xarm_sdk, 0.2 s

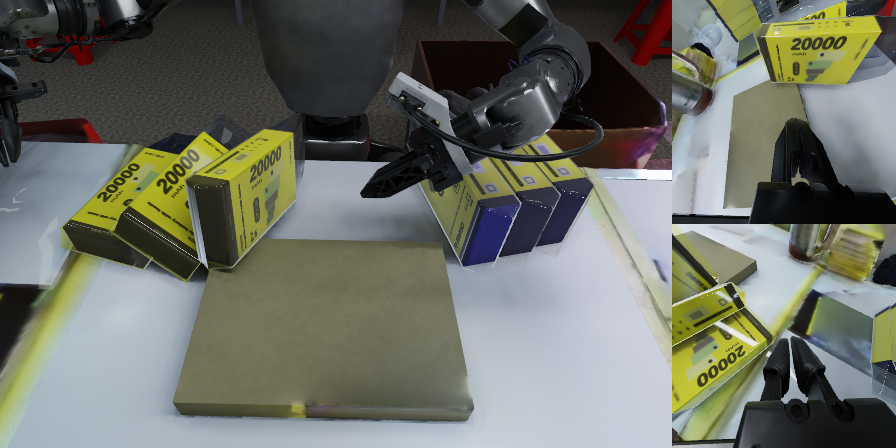R 213 -357 125, 74 39 -55, 52 -85 9, 4. L 249 56 121, 7 -82 -56, -92 18 -36, 0. Camera 603 29 433, -69 -2 -72, -3 100 0
right.set_servo_cartesian([213.3, -357.0, 125.2, 170.4, -56.2, 39.2])
right.set_gripper_position(38)
left.set_servo_cartesian([249.4, 55.8, 120.5, -147.4, -47.9, -126.3])
left.set_gripper_position(0)

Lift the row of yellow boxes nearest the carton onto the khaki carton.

right.set_servo_cartesian([186.4, -340.4, 91.0, 181.2, -54.0, 36.2])
right.set_gripper_position(0)
left.set_servo_cartesian([227.7, 19.7, 91.7, -156.4, -44.5, -122.7])
